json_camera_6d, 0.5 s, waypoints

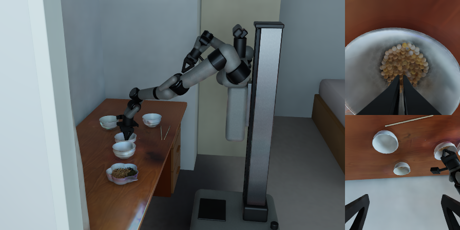R 66 -253 2079, -56 78 29, -12 27 -96, 89. L -247 127 1987, -12 91 39, 86 -10 51, 4. Camera 845, 0 -94 -34
{"right": {"position": [0.066, -0.253, 2.079], "rotation": [0.822, 0.566, 0.052, -0.123, 0.266, -0.956], "gripper": 0.089}, "left": {"position": [-0.247, 0.127, 1.987], "rotation": [-0.503, -0.392, 0.770, 0.856, -0.100, 0.508], "gripper": 0.004}}

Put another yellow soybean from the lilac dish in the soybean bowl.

{"right": {"position": [0.066, -0.253, 2.079], "rotation": [0.822, 0.566, 0.052, -0.123, 0.266, -0.956], "gripper": 0.089}, "left": {"position": [-0.247, 0.128, 1.991], "rotation": [-0.493, -0.402, 0.772, 0.860, -0.089, 0.503], "gripper": 0.002}}
